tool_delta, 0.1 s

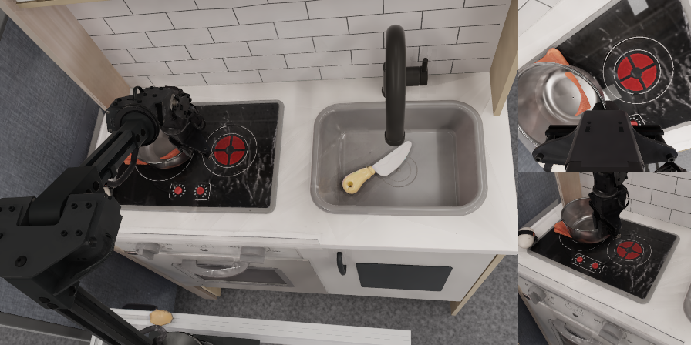R -262 647 349, -14 98 10, 80 17 -58, 5. Camera 764, -21 89 40, 97 23 0

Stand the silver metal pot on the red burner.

R498498480500499500495
